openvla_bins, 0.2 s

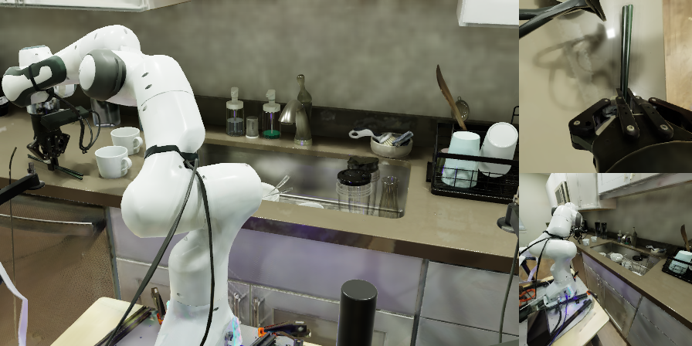R -609 -22 1505, 0 92 40, -53 34 -78, 12. Camera 604, 0 -92 -40

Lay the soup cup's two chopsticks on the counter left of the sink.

128 128 128 128 128 128 82
